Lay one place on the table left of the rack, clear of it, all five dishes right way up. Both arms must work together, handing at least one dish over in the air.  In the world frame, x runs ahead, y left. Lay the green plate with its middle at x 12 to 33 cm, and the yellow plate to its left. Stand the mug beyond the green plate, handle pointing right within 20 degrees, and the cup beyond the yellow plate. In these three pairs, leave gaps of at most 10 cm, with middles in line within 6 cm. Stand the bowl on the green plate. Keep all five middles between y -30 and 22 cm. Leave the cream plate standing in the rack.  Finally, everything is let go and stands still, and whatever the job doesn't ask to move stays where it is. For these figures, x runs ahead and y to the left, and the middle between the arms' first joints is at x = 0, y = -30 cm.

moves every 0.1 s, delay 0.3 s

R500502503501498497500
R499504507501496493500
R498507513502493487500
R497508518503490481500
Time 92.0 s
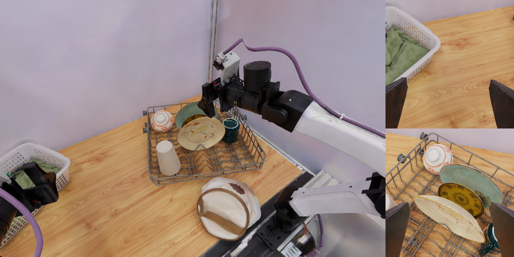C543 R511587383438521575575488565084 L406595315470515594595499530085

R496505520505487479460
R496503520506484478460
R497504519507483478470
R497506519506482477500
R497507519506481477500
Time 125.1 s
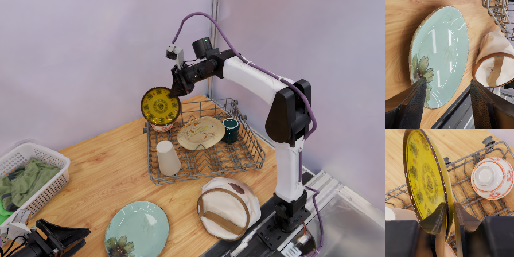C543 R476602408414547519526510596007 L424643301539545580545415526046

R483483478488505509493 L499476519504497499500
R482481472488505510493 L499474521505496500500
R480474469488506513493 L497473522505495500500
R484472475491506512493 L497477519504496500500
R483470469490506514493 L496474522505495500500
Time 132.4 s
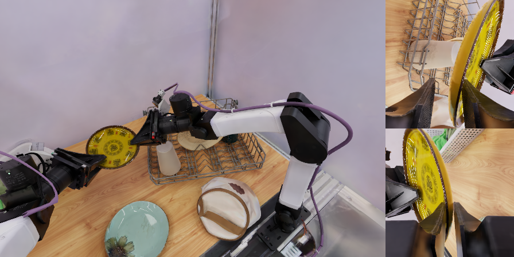C543 R451613358404526507526588539007 L430615343518532593540411523028

L499500500500500500492
L499500500500499500492
R500498500500500501536
R500499500500500500536
R500500500500500500530
R502506499
R503510498498500497500 L502499499
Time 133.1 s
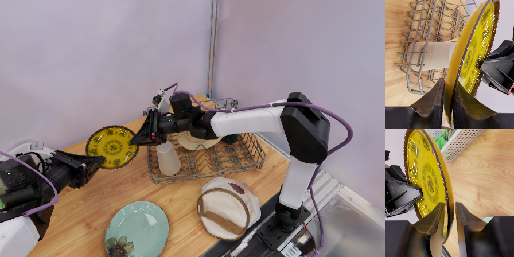C543 R450612359403524507525588540025 L430614343517531594540411522009

R503511498498500497500 L502499499
R503510498498500497500 L502499499
R514510498498500497500 L502499499
R526509498498500497500 L502499499
R539508502502500495500 L501499499
R545505508506499494500 L501499499
R537506512507499494500 L501499499
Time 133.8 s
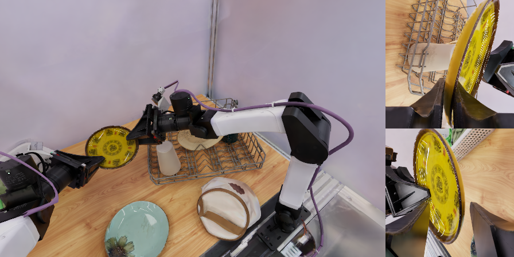C543 R451610358403523507524588541042 L430614343516531594540411523009

R524513517512498490530 L499501493
R512522520515497486530 L497503487499500499492
R505525524518497483521 L492507474498499498492
R500519530521498483500 L487506463497497498492
R499520527517498485500 L485501463498497499492
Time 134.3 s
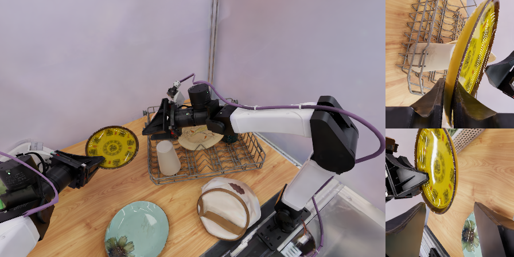C543 R463607361404525510526584547060 L430615343517532593539411523009

R499525530517499484500 L487502461497497499492
R499527533517500483500 L490507460496499498492
R499525531516501484500 L493512464495499498492
R499523533517501484500 L492516461495499498492
R500524534518501483500 L492516459495499498492
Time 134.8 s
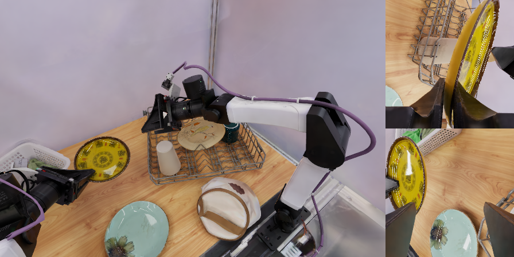C543 R463608367407534512533569565071 L425617332512534593535410528009

R500523532516501485500 L494514463495500498492
R501525534516501484500 L494514461495499497492
R502527535517500483500 L496516460495500497492
R502524533515500484500 L499517462496500497492
R502525536516500484500 L498519460495499496492
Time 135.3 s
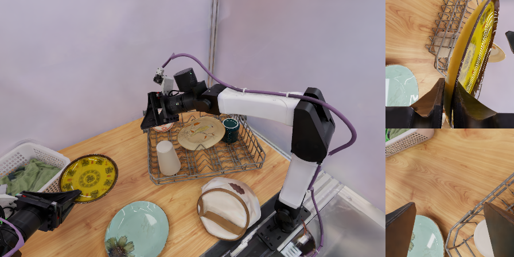C543 R461610376411542519540550577071 L419621319507538592529411534009

R504527538517500483500 L500519459496499496492
R504525535515500484500 L501517464496500496492
R505527538516500483500 L502520461496500495492
R506528539517500483500 L503520461496500495492
R506526536515500484500 L505520464497500494492
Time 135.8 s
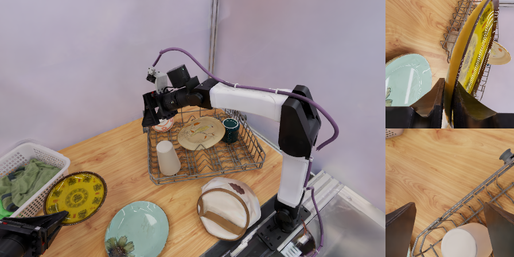C543 R460612383416548525543531585071 L415625307502541591525411539009

R506527538516500483500 L507521462497499494492
R506527540517500482500 L509522462497500493492
R506525537515500484500 L510520466498500493492
R507527539516500483500 L511522465498500493492
R508529541516500482500 L514525465499499492492
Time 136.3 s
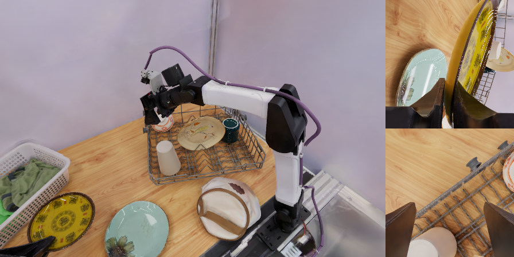C543 R459616394423554534544506590071 L410632292494545589518413545009

R507526538515500484500 L515521469500500492492
R507528541515500483500 L515525470501499492492
R508530542516500482500 L517526472502500492492
R507527539515500484500 L517525476503500491492
R507532539514500485500 L518526483503501492492
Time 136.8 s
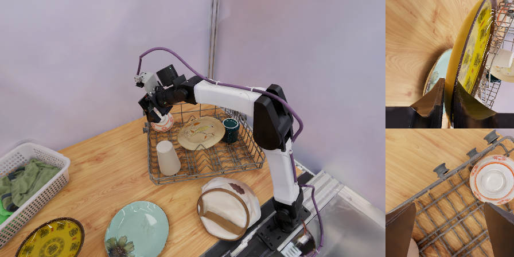C543 R459621404429557542541484590071 L406640279486549586511415551009

R506532537512500486500 L519523491505503493492
R503529537512500488500 L519521495506504494492
R503526535511500490500 L515517497506503495493
R503522530509501492500 L512511499506503497493
R503519525507501495500 L511507501507503498493
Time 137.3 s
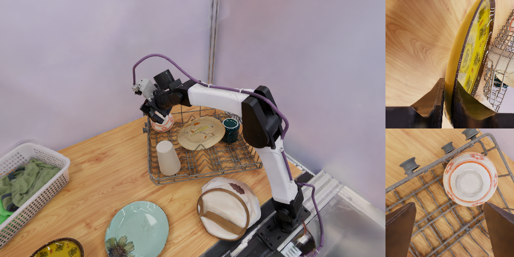C543 R460628414437560549535465587071 L407651270483553583504416554008

R502518522505501496500 L511505502507503497493
R502518520504502497500 L512504503507502496493
R502521518503502497500 L513503504507502495493
R503523517502502497500 L513502504507502495493
R503524517502502497500 L513502504507502494493
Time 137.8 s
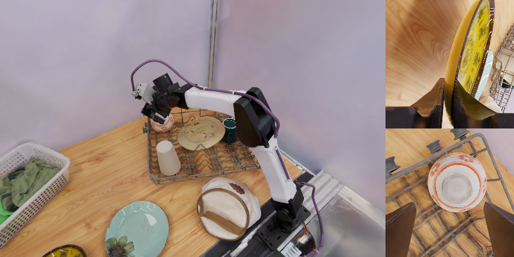C543 R459632420439559553532457585071 L407657268483554583505417555008

R504524516501502496500 L513501504507502494493
R505524514501502496500 L514499504507502494493
R505522512500502496500 L514498504507502494493
R505519511500502497500 L514497504507502494493
R505518511500502497500 L514496504507502493493
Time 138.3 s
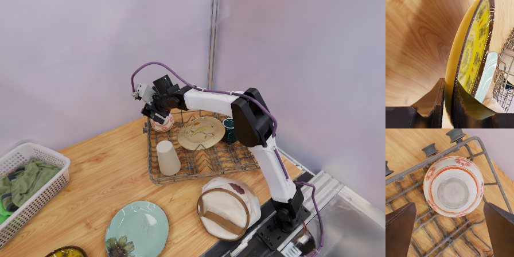C543 R459634422439558554532455584071 L407660268483553583506417555008

R505518511500502497500 L515496504507502493493
R505517510500502497500 L515496504507502493493
R504512507500502497500 L515496504506502493493
R502503503 L513496503505502494493
R499496500 L509497503504502496493
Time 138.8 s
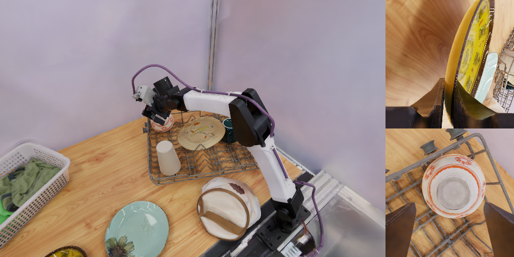C543 R459637424440559554532455584071 L407660268483552583506416554008

R498494499 L506498501502501497493
R498494499 L503499501
R498495499
R498496498
R499498498
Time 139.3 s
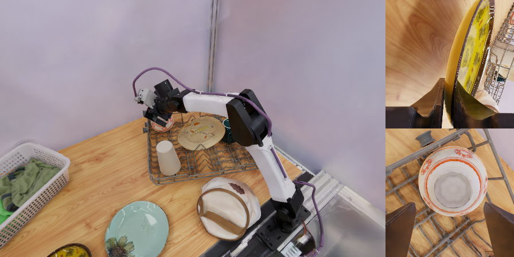C543 R460640425443560555532454583071 L410659269487549586502413549008

R500499498
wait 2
R500502501500499501500 L498502500
R500504503 L498504500500500501493
R499505504 L499505500
R498507505 L499507501
R498509507 L499509501501500502493
R498510508500499502500 L497508501
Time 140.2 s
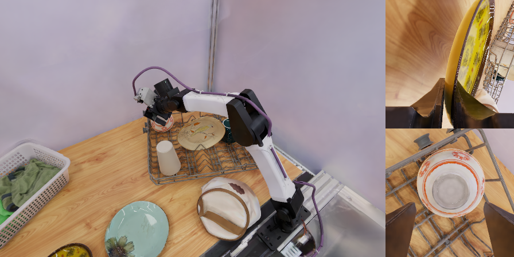C543 R460639425442560556532454583071 L411659269488549586502413549008

R498512509 L497508501
R498513509 L496507502
R497513507 L497506502
R496514507 L498506502502501502493
R495515506 L497506502
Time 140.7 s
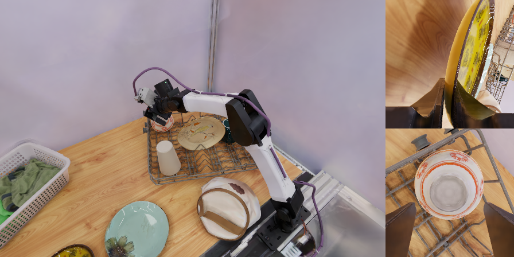C543 R460640427442559556533454582071 L411662269487549586503413549008

R495513507 L497506502
R496512507 L498506502
R496511508 L498506502502501503493
R496510507 L498505502502501503493
R496510508 L498506503502501502493
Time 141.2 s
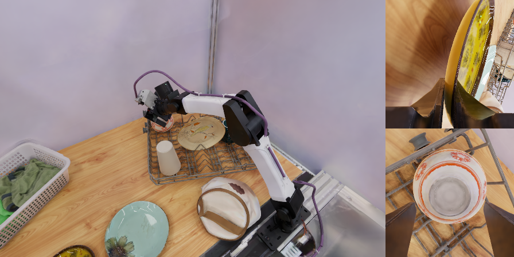C543 R460644428442559556533454582071 L411664269487548587503413549008

R496512508 L498506503502501503493
R495511507 L498506503502501503493
R496509506 L498506502
R497507504 L497506502
R497505503 L497507501
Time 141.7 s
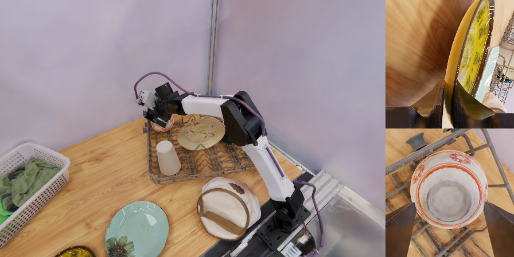C543 R459646430442559556533454582071 L411666269486547587505412548008

R497504503 L498508502
R498505503 L499508502
R499504502 L499509502
R499503500 L498511500
L498512499
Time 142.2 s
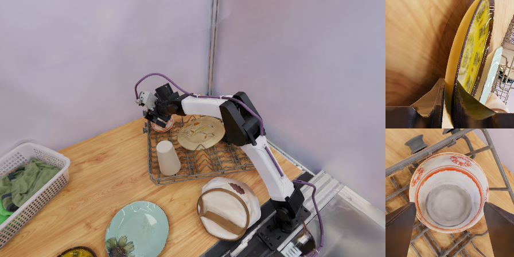C543 R459647431441559556533454583071 L410668270486546588505412547008

R500500500 L500500500500500500493
R500500500 L500500500500500500493
hold
hold
hold
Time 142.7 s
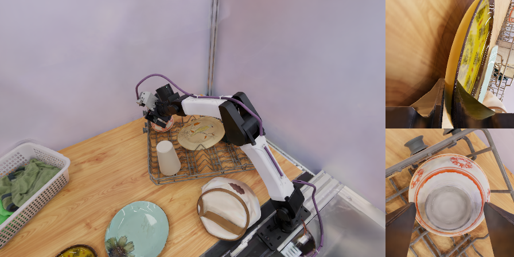C543 R458648432440558555532455583071 L411668271487541590505410542008

hold
R500501500500500500460 L500502500499500500516
R501501500500500500460 L500502500499500500516
R501501500500500500460 L500502500499500500515
R501501500500501500460 L499506498496499500500
R501501500500501500460 L499506497496499500500
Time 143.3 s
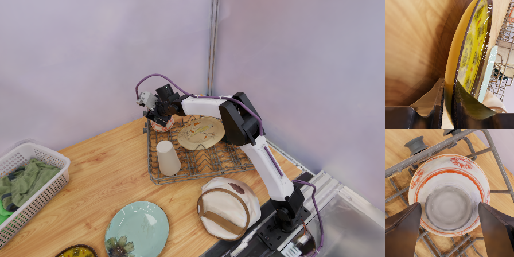C543 R458648432440558555532455583055 L411668271487540591506409541015

R501501500500501500460 L499507497496499500500
L499506497496499500500
L499506498496500500500
L499506498496500500500
L499506498496499500500
L498505497497499500500
L499505497497499500500
L499505498497500501500
L499505498497500501500
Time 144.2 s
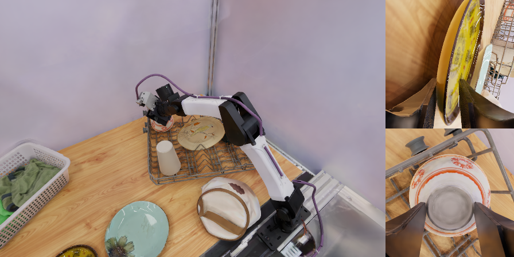C543 R458648432440558555532454583050 L411667271488539591505408539023

L499505498497500501500
R500498500 L499506494496500501500
R500495501 L498506491496500501500
R500491500 L498506485496500501500
R500487500 L497505480496500501500
R503480497 L497501476497501502500
R506474494 L497497474497502504500
R513462488 L499485476497503505500
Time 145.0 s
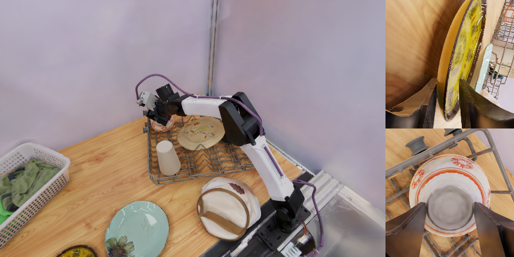C543 R458648432440558555532454583050 L411667269487540591503408540023

R519451482 L502473480499504504500
R524437474498500501490 L505460491501505504500
R527423469497501502490 L507449501504504503500
R518432475498500504490 L507457506506502501523
R509437473493502510490 L508456514508503500523
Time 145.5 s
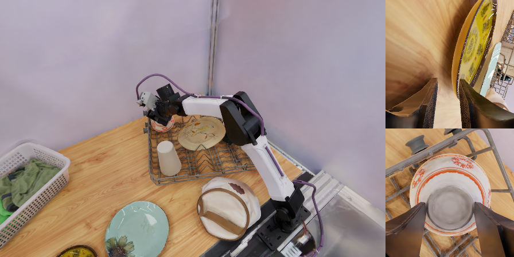C543 R460646430441559555532455583050 L408666260486546588505412547023

R504446467487503513490 L507457521509504498516
R499453462480504516490 L505452528510506499500
R493447461479505519490 L501448533510505500500
R488440464480506523490 L499447536512505498500
R485437464480506525490 L498447538514505497500
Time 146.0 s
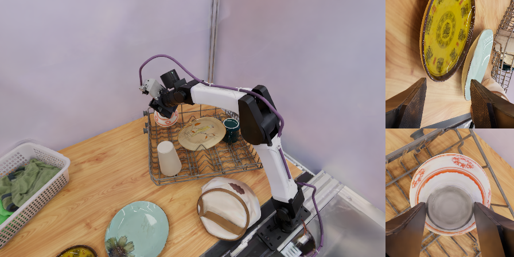C543 R466631424441560554536460584050 L411656260490548587511413549046

R484439462480505525490 L497448540515505496500
R483441461479505525490 L495448541515505497500
R483443460479504524490 L496447542516506498500
R482443458478504524490 L496445542516507499500
R483443457478503524490 L497446543516508499500
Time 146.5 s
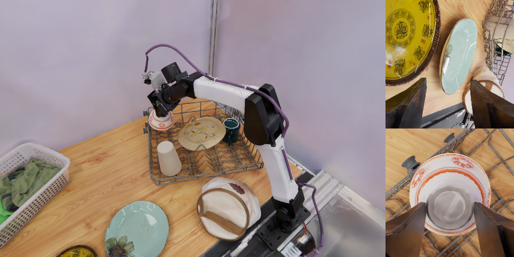C543 R464625414435563543551494586050 L414643272501548588518413547046

R483442456478503525490 L499446543516509499500
R485443455477503524490 L501447543516509500500
R486447454477502523490 L503447542515509500500
R485451454476501522490 L504449542514510500500
R485455455475501521490 L504450542514510501500
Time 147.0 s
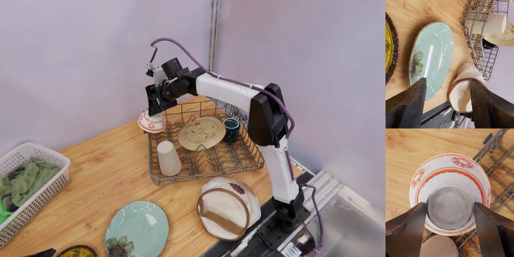C543 R459618404426559534557527577050 L414632286510542590522411540046

R484457455475501520490 L504453542513509501500
R485458455475500520490 L504456541512508500500
R485458454474500519490 L505457541512508501500
R485458454474499519490 L506456541512508501500
R486459455474499519490 L507457541512507501500
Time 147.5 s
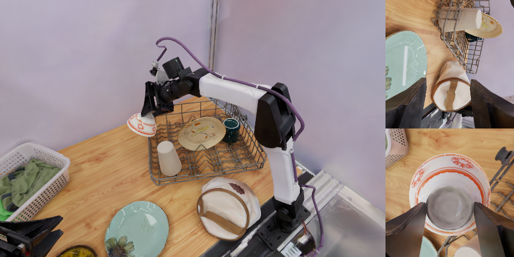C543 R456613393419554523556558560049 L417621301520534592526408529046

R487460455474498519490 L509457541513507501500
R488461455473498518490 L509457541513507501500
R488460455474497518490 L510457542513507501500
R488460455474497518490 L511457541514507501500
R490461456476496518490 L511459538514507502500
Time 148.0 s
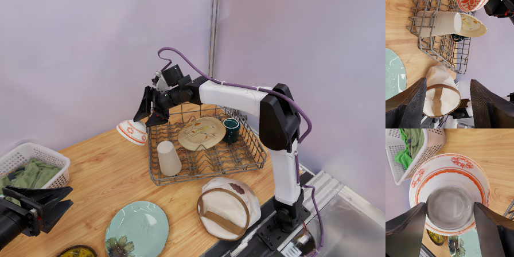C543 R451613382414549511550580534049 L421612315526528592528406521046

R493460464481496516490 L509465528512506501500
R494459468484496515490 L507466524511506501500
R495458472487496514490 L507468521511505501500
R497460472489496514490 L508469520511506502500
R498462472490495513490 L510472517510506502500
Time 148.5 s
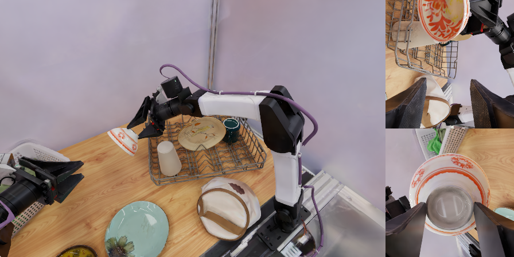C543 R448614371409542500542591506049 L424605329531522593529405512046

R499463474492495512490 L508473514509506501500
R499463478495495511490 L506475510509505501500
R500463480496495510490 L506476509509505501500
R501464480496495510490 L507477509508505501500
R501465479496494510490 L508476510508506501500
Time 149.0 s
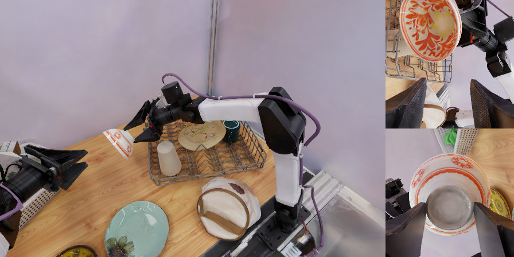C543 R446613367407536496536593492049 L426602335532518593529405508046

R501467477496494509490 L508475510508506502500
R501467478497494509490 L507476508508505502500
R502467480499494508490 L506479505508505502500
R502467483500495508490 L506480503507505501500
R503466484501495508490 L505481502507505501500
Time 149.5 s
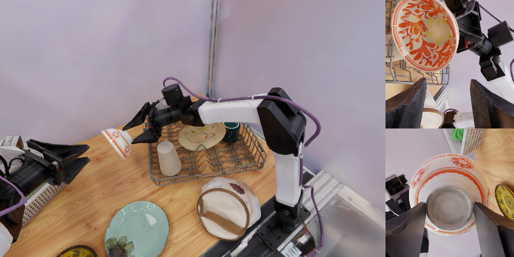C543 R445612365406533494533593485049 L426600338533516593529405506046

R503467485501495507490 L505482502507505501500
R503468484502495507490 L505482502507505501500
R503471486502495506490 L505483501506505501500
R502479490501496505490 L506487499505505501500
R500490496500498502490 L506493498503504500500
